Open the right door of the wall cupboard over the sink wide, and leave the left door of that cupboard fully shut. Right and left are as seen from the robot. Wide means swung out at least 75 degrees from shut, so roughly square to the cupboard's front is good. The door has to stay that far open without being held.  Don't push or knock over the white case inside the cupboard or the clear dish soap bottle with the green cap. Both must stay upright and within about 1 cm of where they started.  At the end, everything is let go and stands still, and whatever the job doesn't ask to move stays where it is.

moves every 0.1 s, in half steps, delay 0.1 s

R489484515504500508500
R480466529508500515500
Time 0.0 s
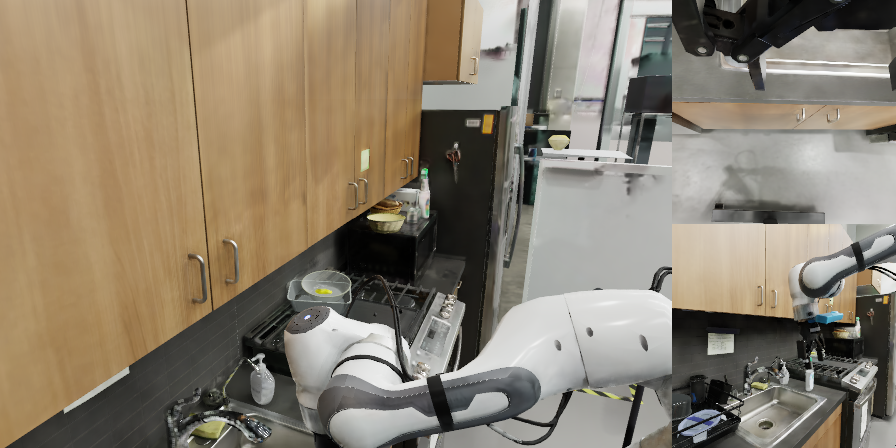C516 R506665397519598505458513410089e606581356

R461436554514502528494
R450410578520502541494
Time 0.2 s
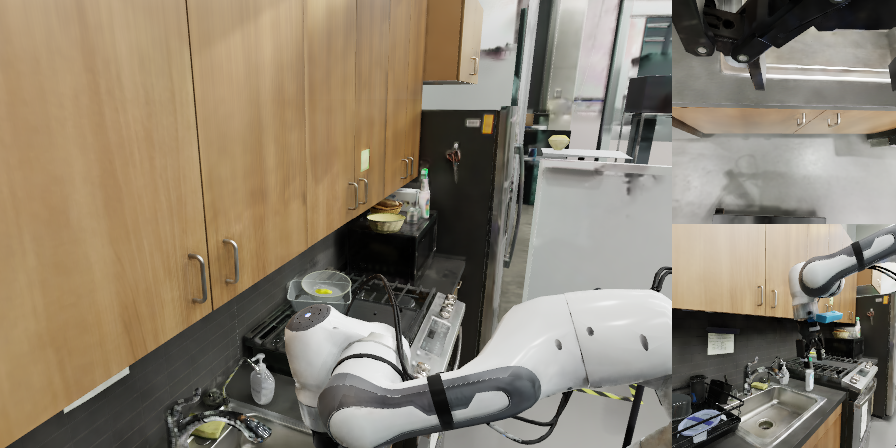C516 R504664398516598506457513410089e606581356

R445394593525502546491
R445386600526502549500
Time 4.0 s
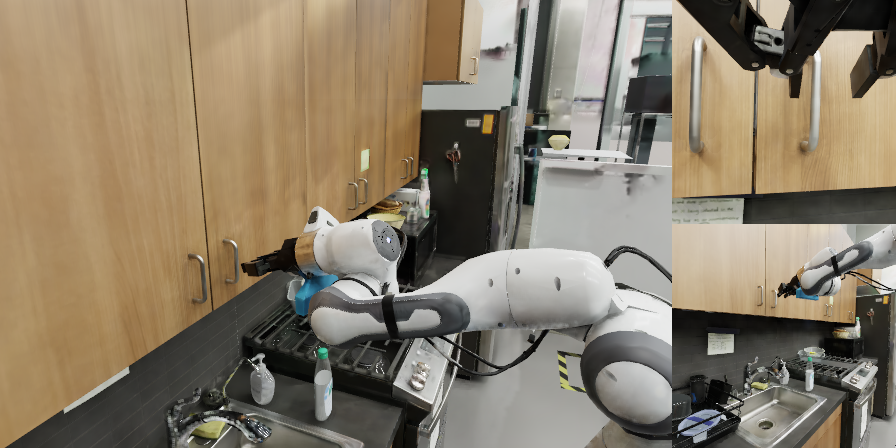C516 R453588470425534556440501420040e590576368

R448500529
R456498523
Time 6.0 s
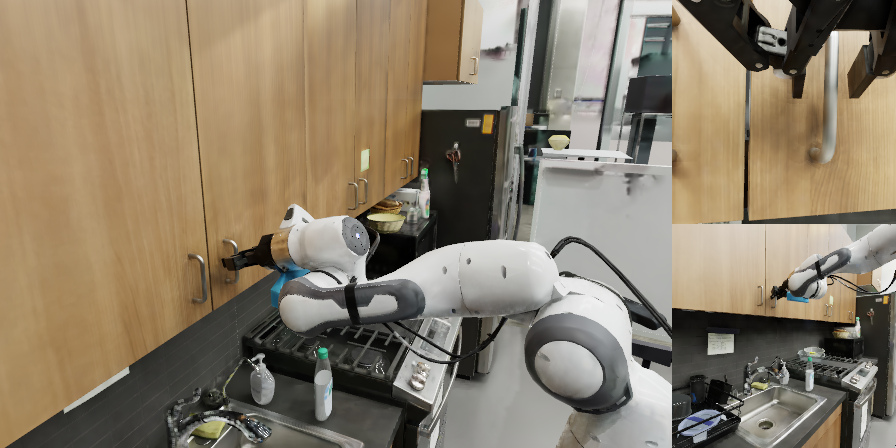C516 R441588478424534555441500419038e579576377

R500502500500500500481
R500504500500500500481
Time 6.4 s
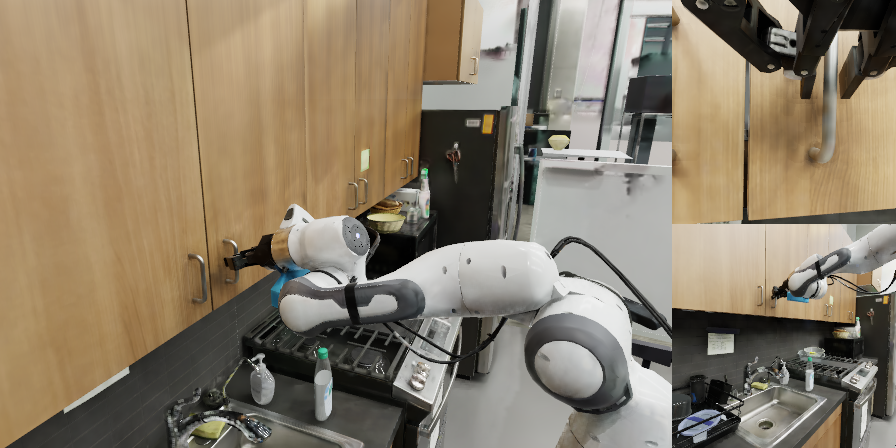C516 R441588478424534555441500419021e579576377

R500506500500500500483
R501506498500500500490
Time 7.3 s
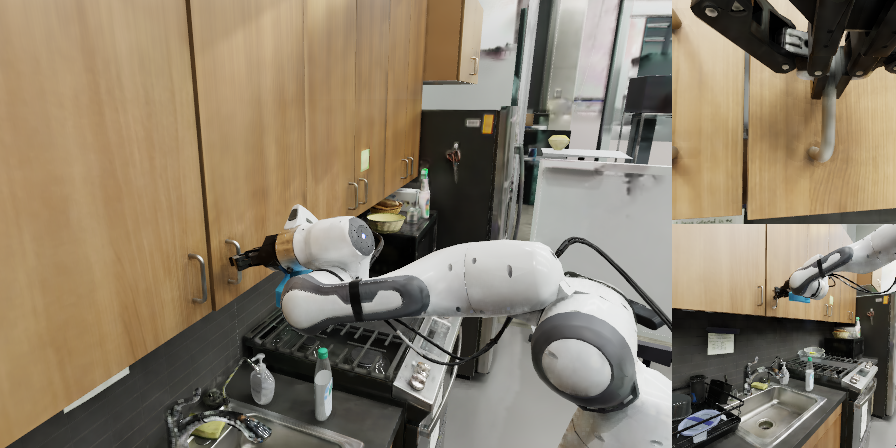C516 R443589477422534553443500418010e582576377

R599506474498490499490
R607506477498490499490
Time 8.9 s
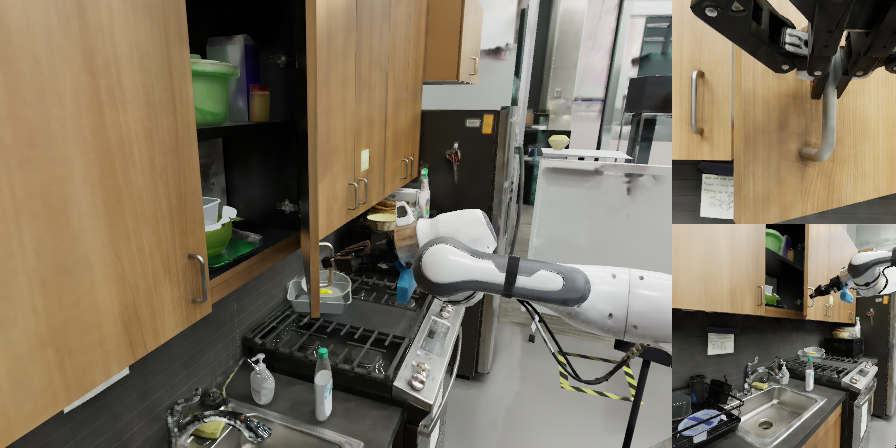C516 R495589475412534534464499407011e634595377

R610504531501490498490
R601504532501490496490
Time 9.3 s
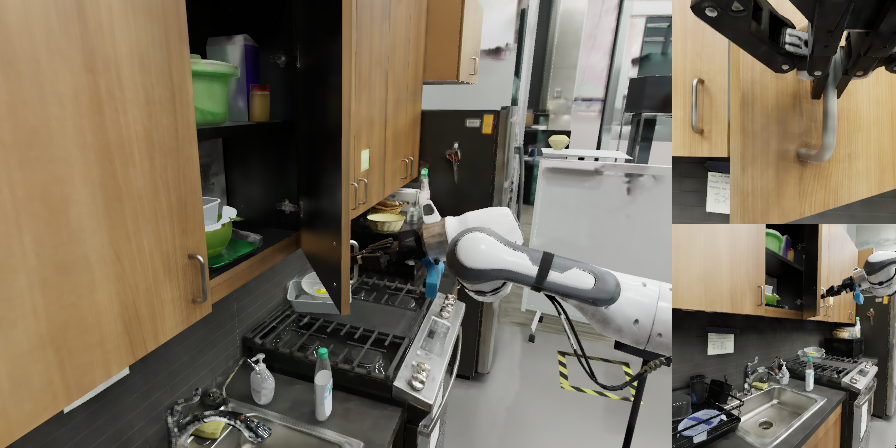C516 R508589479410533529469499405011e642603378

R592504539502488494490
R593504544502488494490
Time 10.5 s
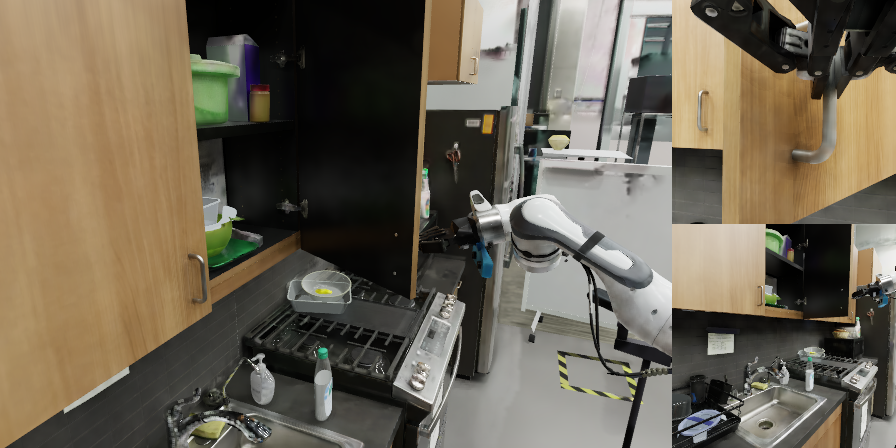C516 R541589500406531512488499401010e649615391

R575504578501492492490
R575504584501492492490
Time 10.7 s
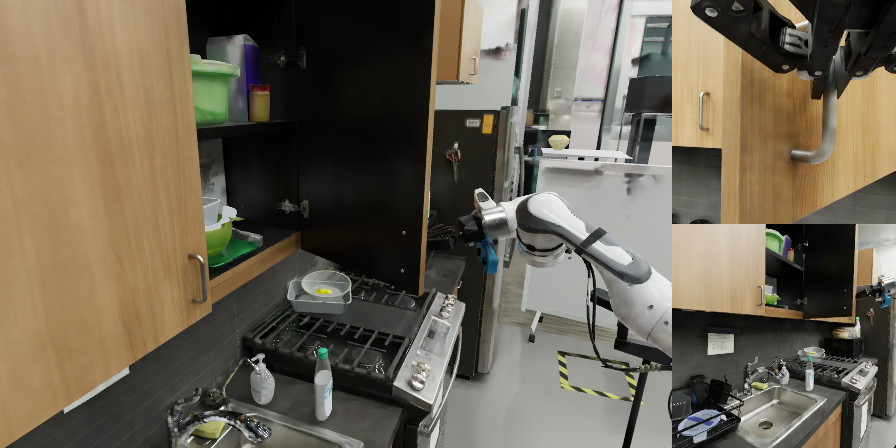C516 R545589504405531508491499400010e648616395

R572504587501494492490
R568504586501494492490
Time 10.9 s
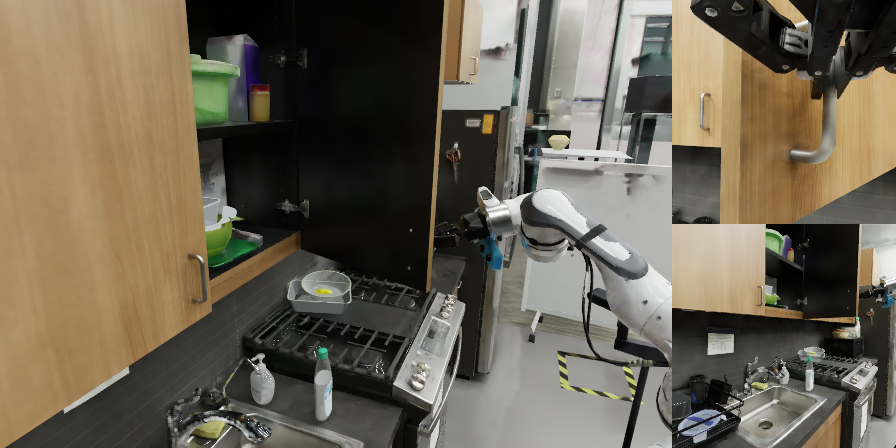C516 R550589509405531505494499400010e646617400

R554504567501498492490
R545504560501498492490
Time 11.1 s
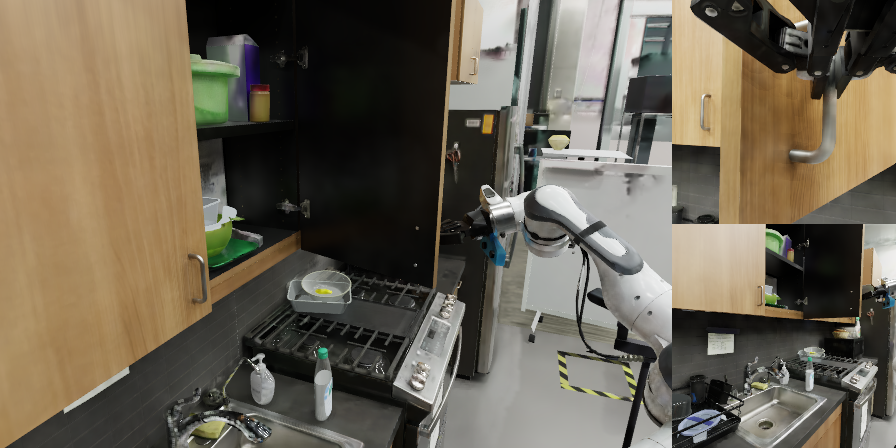C516 R553589514405530503497500400011e644618405

R539504553501500492490
R536506550501500492490
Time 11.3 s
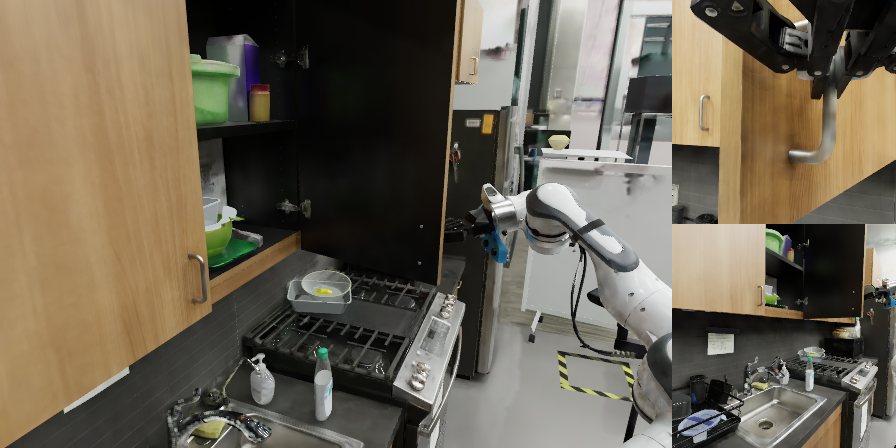C516 R556589517405530501499500400011e642618409

R535504548501500492490
R532506544501502492490
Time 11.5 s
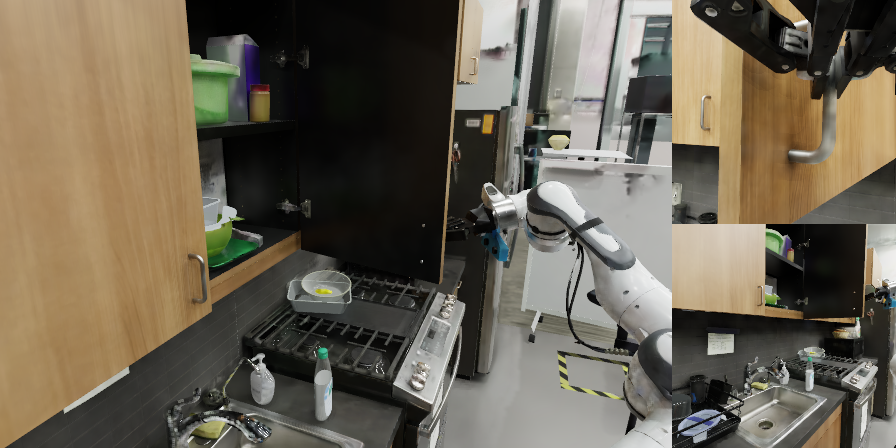C516 R557589520405530500500500400011e641619412

R527506539499502489490
R526506536499504489490
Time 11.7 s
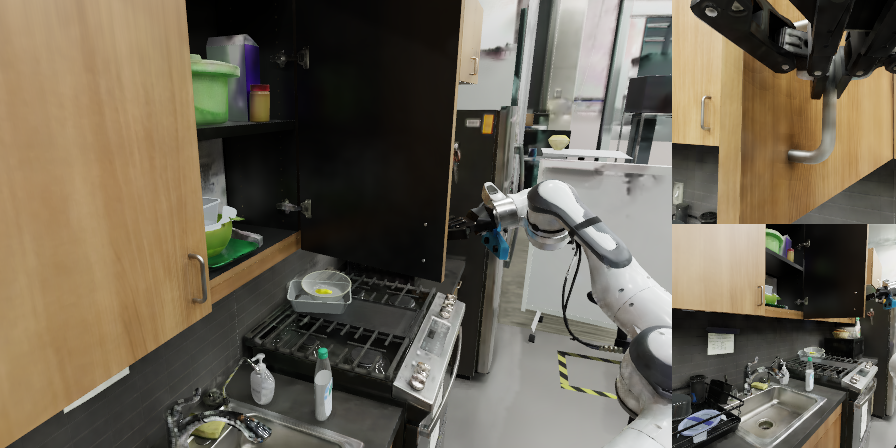C516 R558589522405530498502500400011e639619415

R525506534499504489490
R523506533499504491490
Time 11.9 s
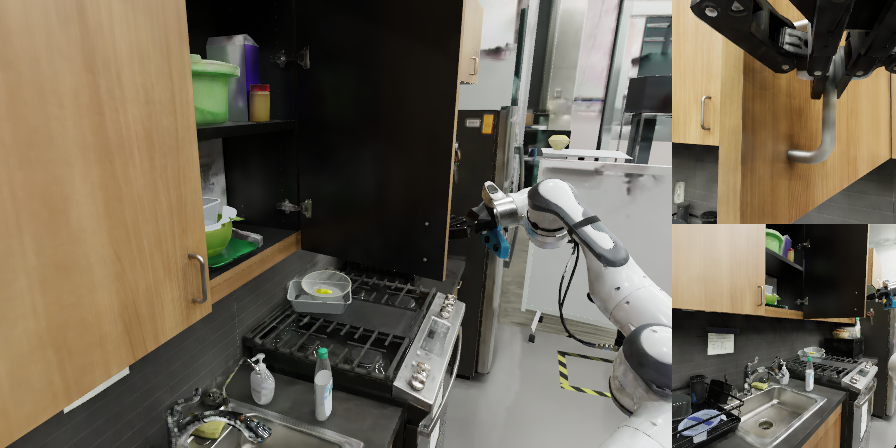C516 R559589524405530498502500400011e637619417

R521506530499504491490
R519506525499506491490
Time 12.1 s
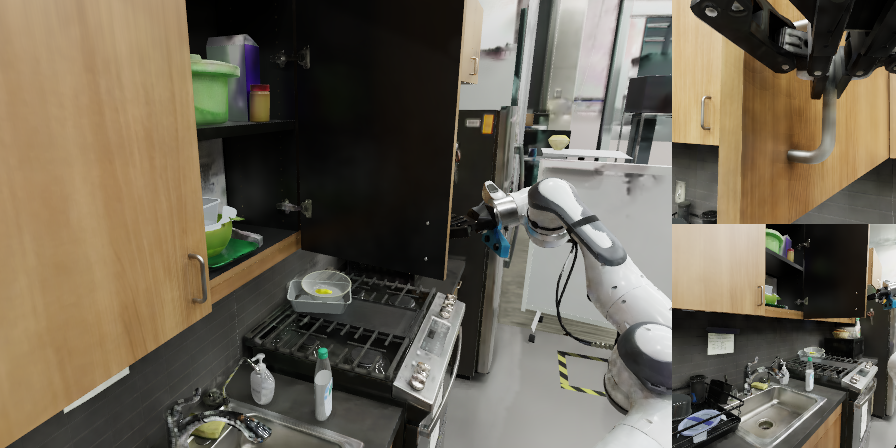C516 R560589525405530497503500400011e636619419

R516506520499506489490
R514506515499506489490
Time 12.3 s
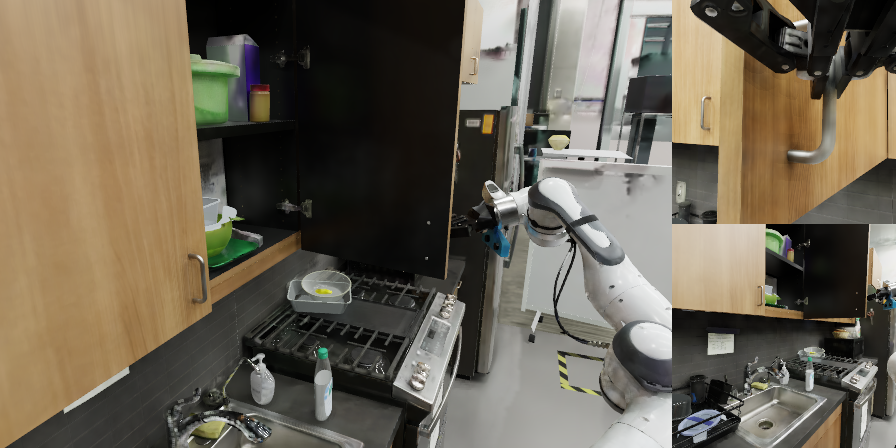C516 R560589526405530497503500400011e635620420

R513506513499506489490
R513506513499506489490
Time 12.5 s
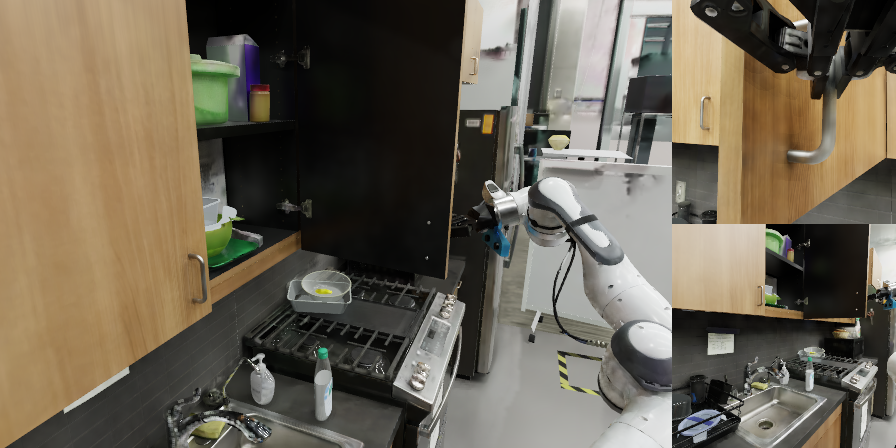C516 R561589526405530497504500400011e635620420

R513506511499506489490
R511506510499506491490
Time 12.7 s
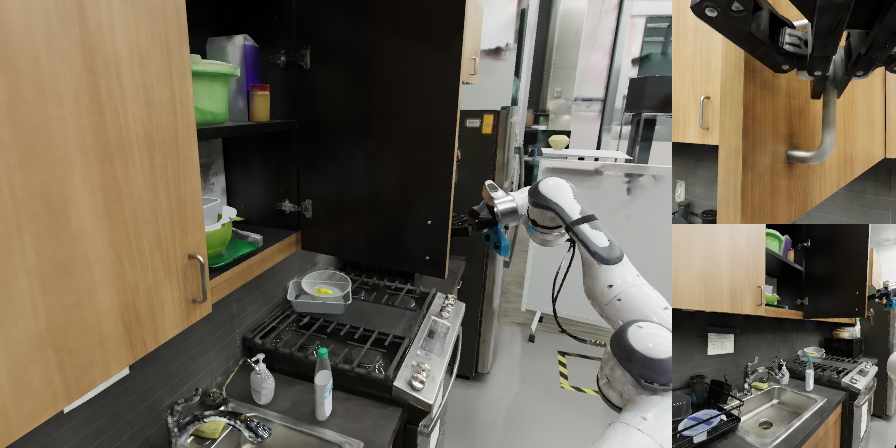C516 R561589527405531497503500400011e634620421

R509506505498506493490
R506504500497504495490
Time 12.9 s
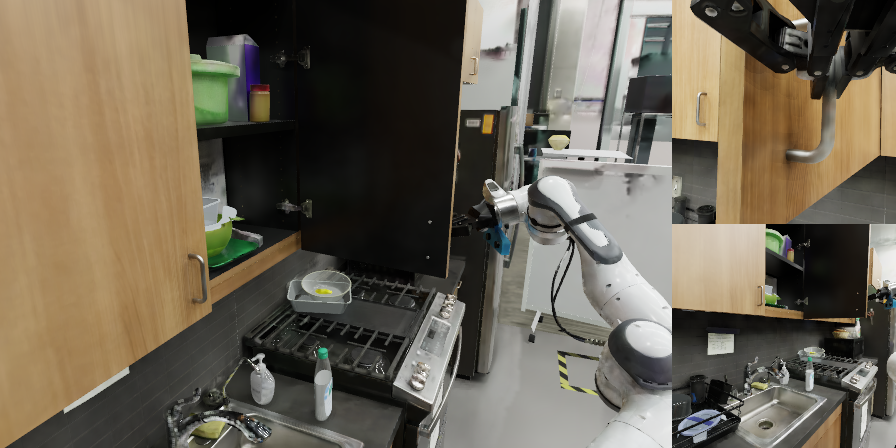C516 R561589528405532498502501400011e634619421

R505504497
R506504496
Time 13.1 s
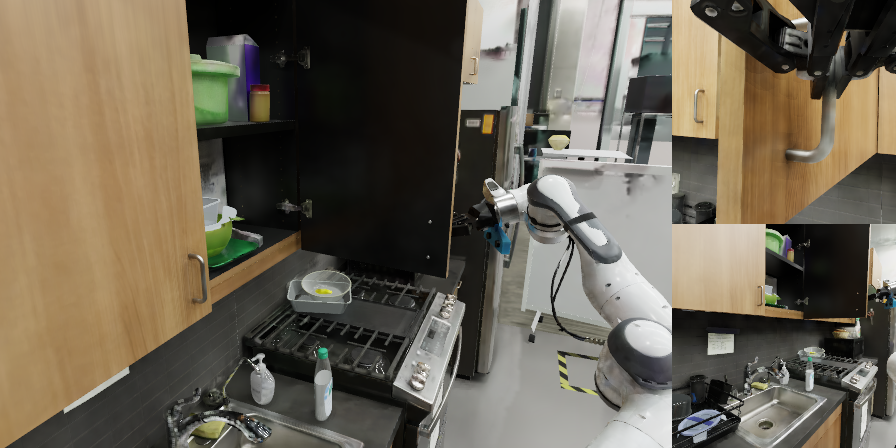C516 R562589528406533499501501400011e634619421

R506504496
R504504495
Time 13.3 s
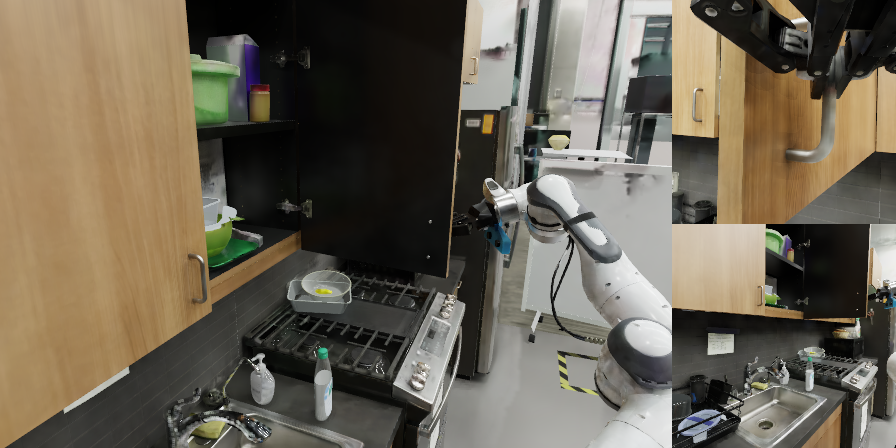C516 R562589528406534500501501400011e634619421

R504504495
R504504495
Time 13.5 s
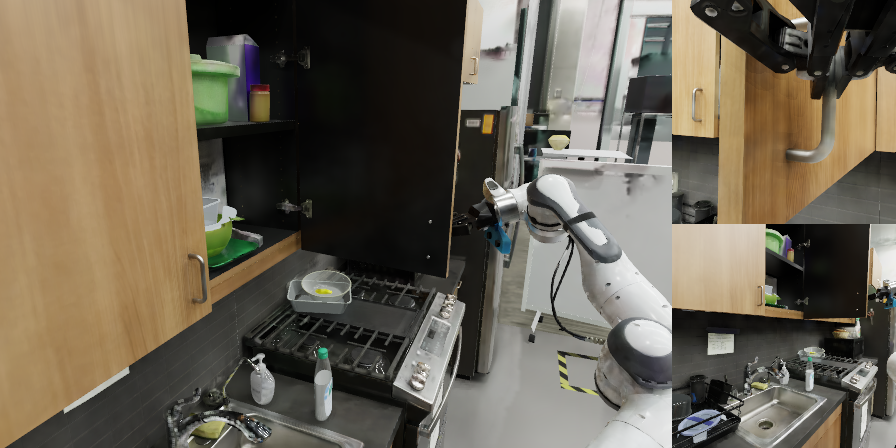C516 R562589528406534500501501400011e634619421

R504504495
R504504495
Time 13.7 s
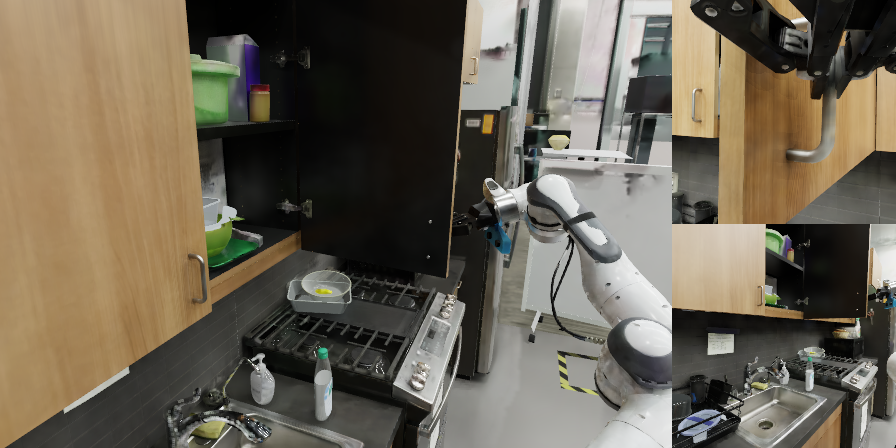C516 R562589528406534500500500400011e634619421

R504504495
R506504496500500500515
R508504496500498500515
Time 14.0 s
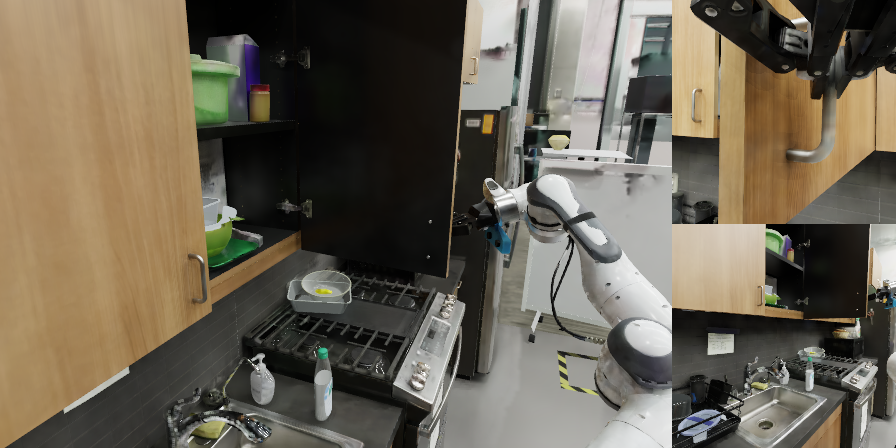C516 R562589528406534500500500400011e634619421

R514504496500498500515
R514500496500498500507
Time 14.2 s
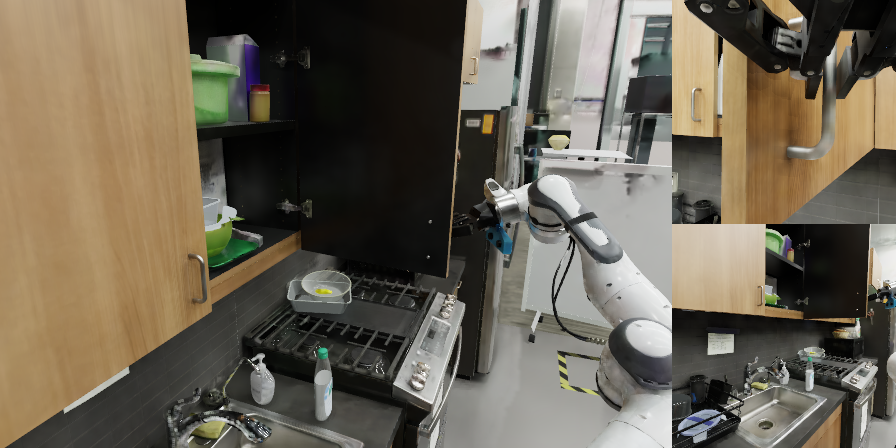C516 R563590528406535500500499400022e634619420

R524496498501498503508
R532494500501496503508
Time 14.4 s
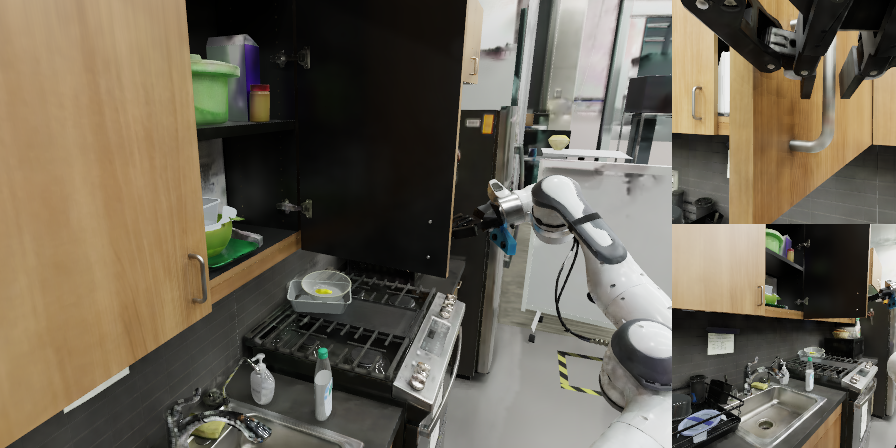C516 R565590528406535500499499400027e635619420

R537492502503496503506
R528490505503496503500
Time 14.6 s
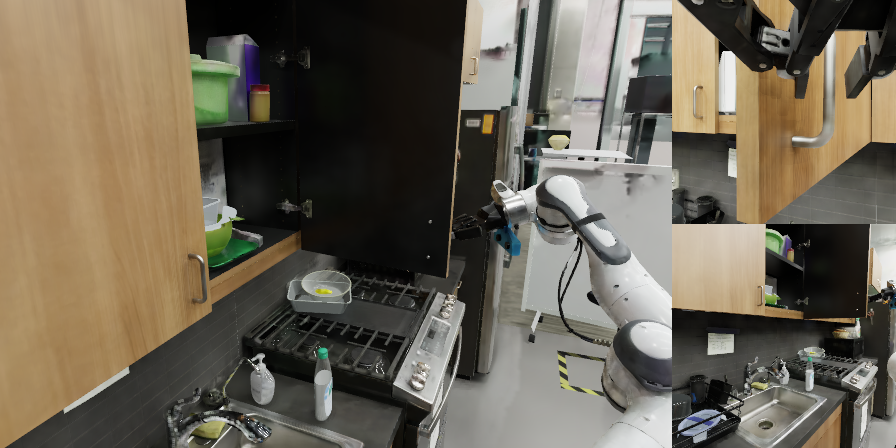C516 R568591527407536500499498400034e635619419

R523490506503496503516
R517490506505494504516
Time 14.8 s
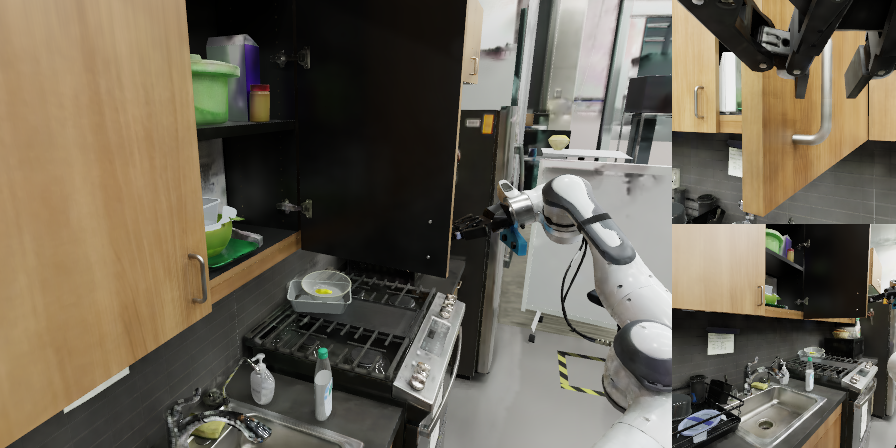C516 R572591527407536501498498400035e636619419

R513490506504494506513
R509490510504494506500
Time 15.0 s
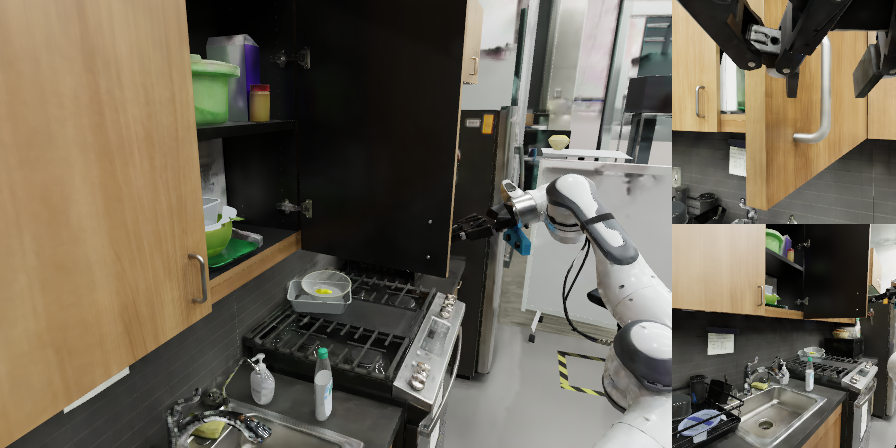C516 R574591527407536501498498400048e636619419

R507492511504494506500
R505492510506494506500
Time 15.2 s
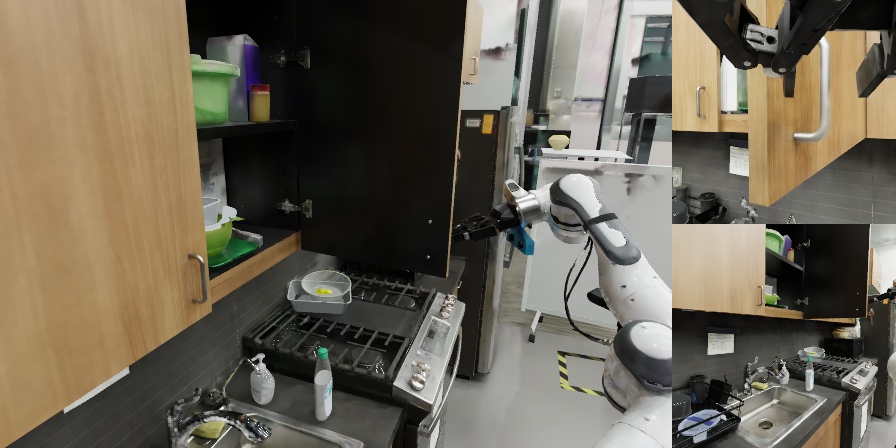C516 R576590527407536501498497400050e636619419

R504490512506494506500
R501490511506494506500
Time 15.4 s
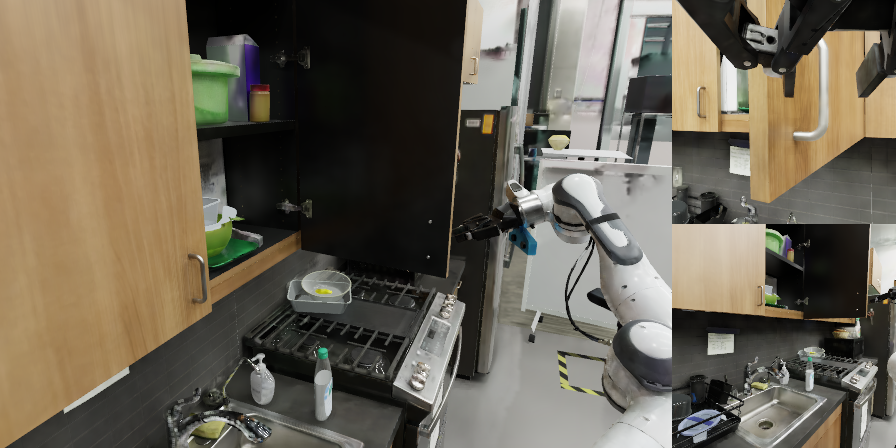C516 R578590527407536501498497400050e635619419

R494492511506494506500
R490492511506494506500
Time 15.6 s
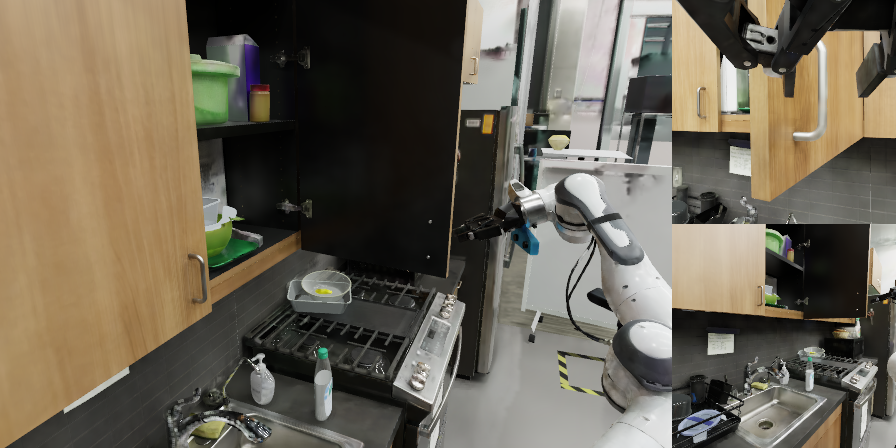C516 R579590527407536501498497400050e635619419

R486494510506492506500
R486494510506492506500
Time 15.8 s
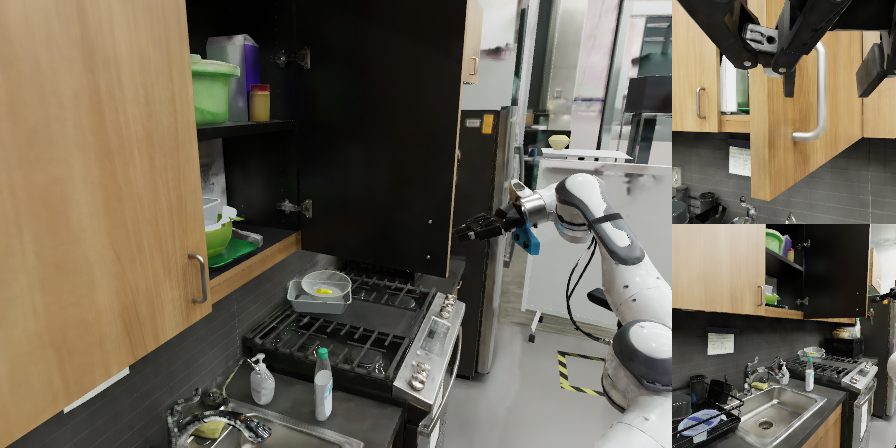C516 R579590527407536501498497400050e635619419

R486492510506492506500
R486494510507494504500
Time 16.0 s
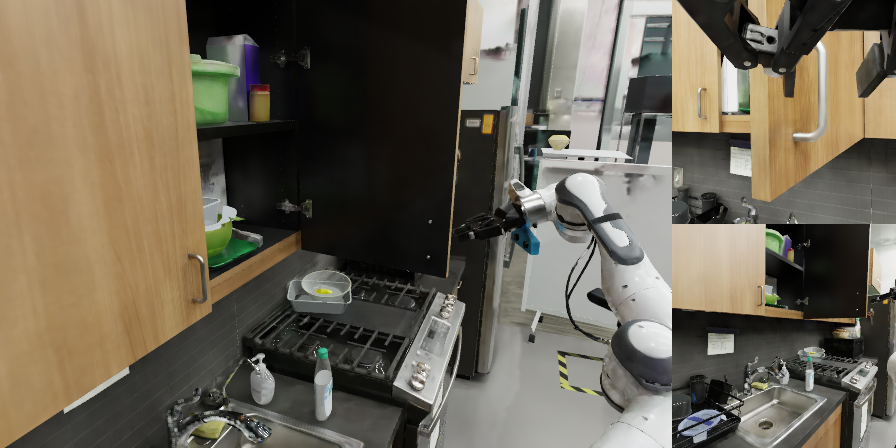C516 R579590527407536500499497400050e635619420

R491496508505496504500
R497498503
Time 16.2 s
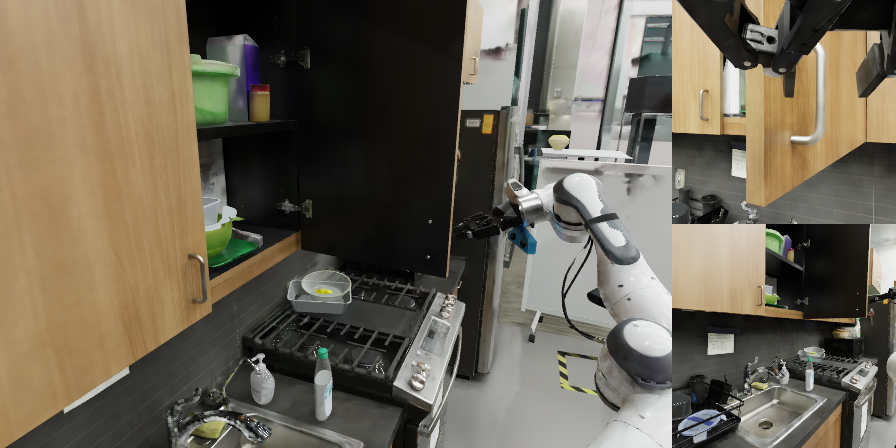C516 R577590528406535499500499400050e634620422

hold
R505498497
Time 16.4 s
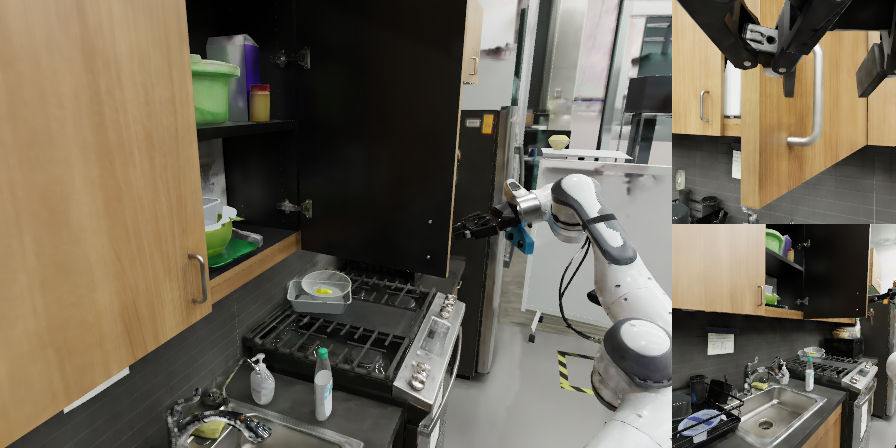C516 R577590528406534499501499400050e633620423

R503498497
hold
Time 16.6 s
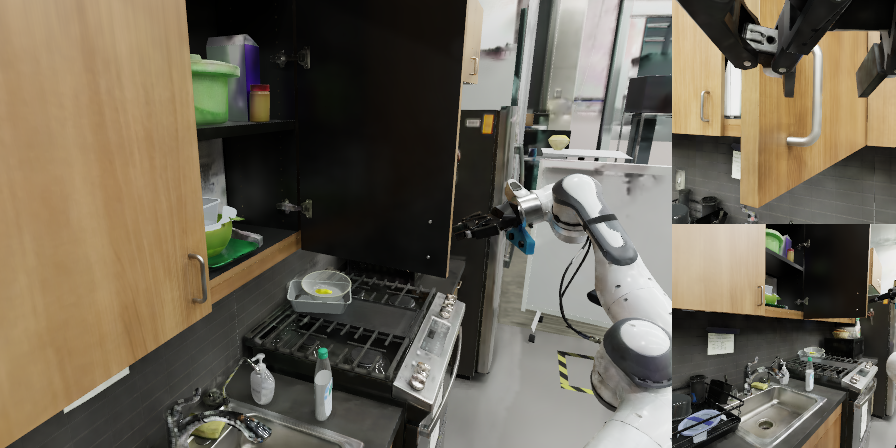C516 R577589528406534499501500400050e633620423

hold
hold
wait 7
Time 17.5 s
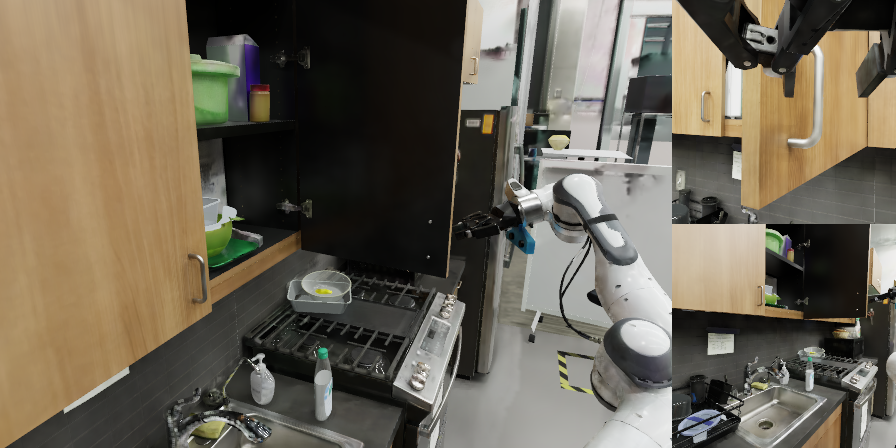C516 R577589528406534499501500400050e633620423

hold
hold
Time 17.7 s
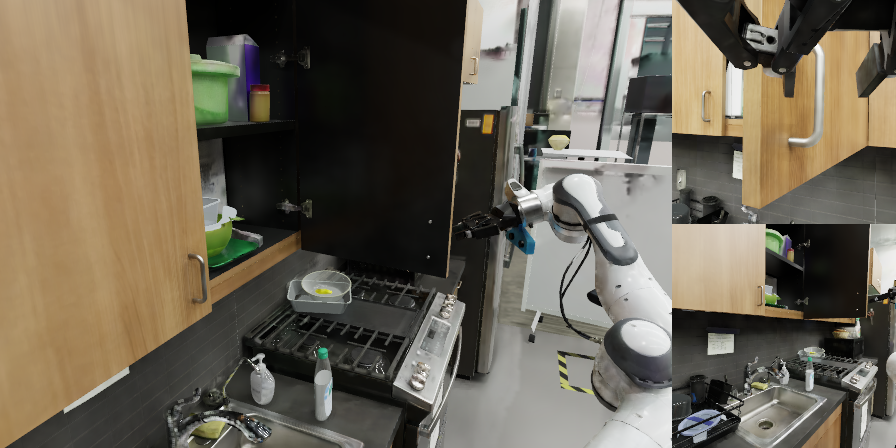C516 R577589528406534499501500400050e633620423

hold
hold
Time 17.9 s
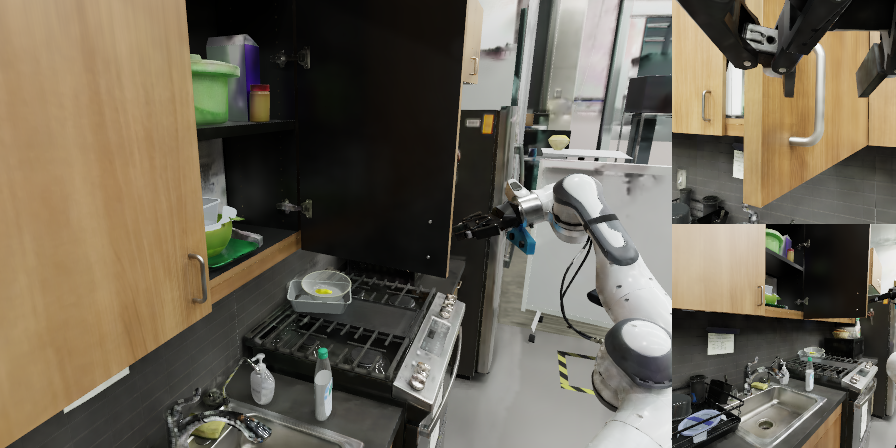C516 R577589528406534499501500400050e633620422

hold
hold
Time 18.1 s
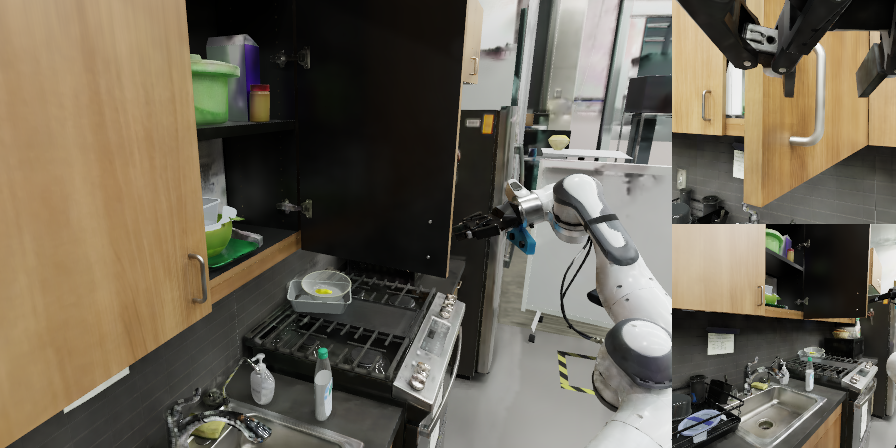C516 R577589528406534499501500400050e633620422

hold
hold
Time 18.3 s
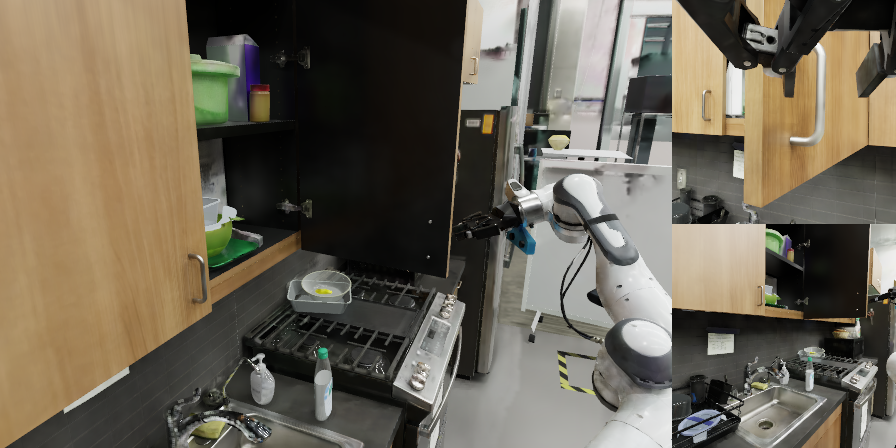C516 R577589528406534499501500400050e633620422

hold
hold
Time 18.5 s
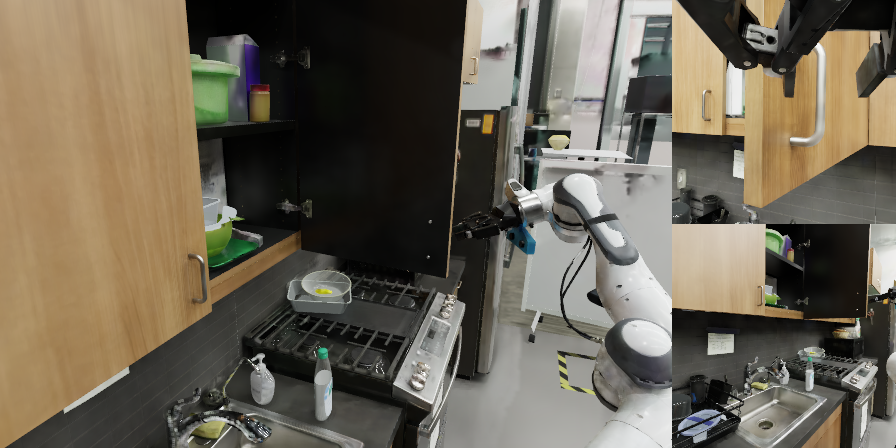C516 R577589528406534499501500400050e633620422

hold
hold
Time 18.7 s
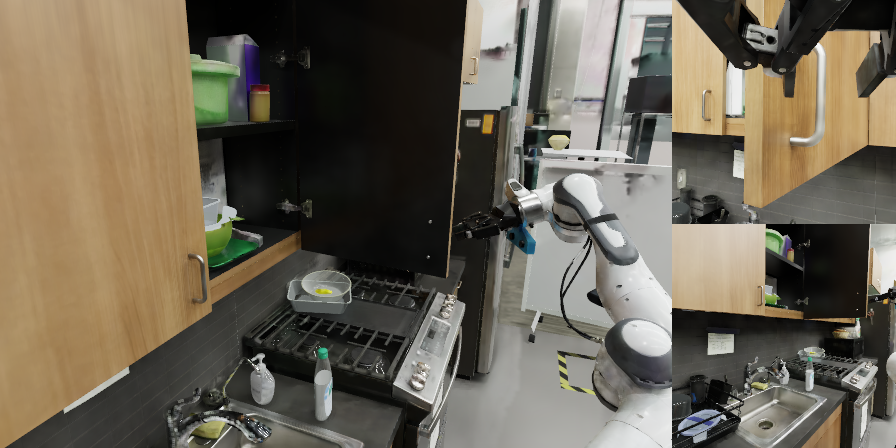C516 R577589528406534499501500400050e633620422

hold
hold
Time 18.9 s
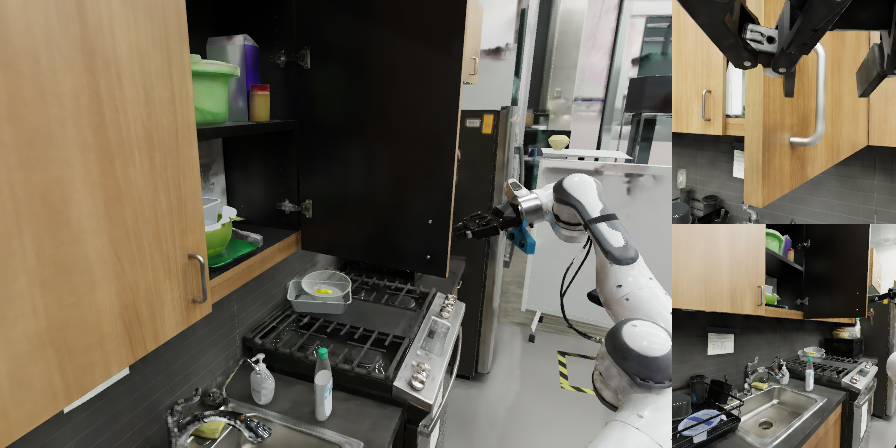C516 R577589528406534499501500400050e633620422

hold
hold
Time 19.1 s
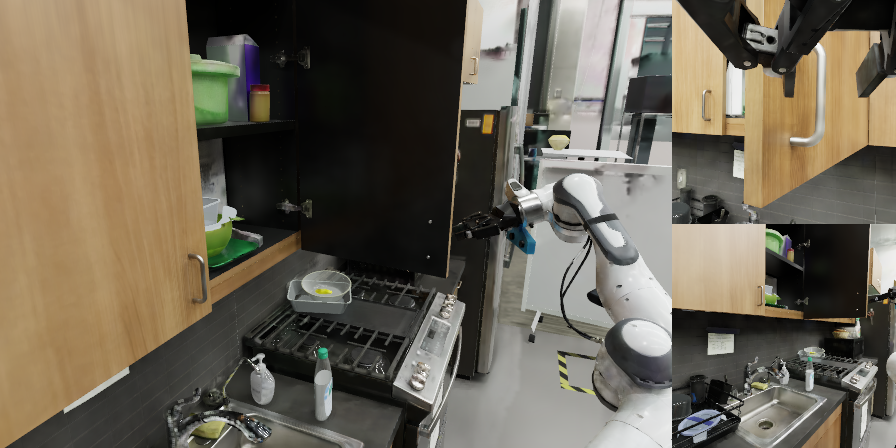C516 R577589528406534499501500400050e633620422

done
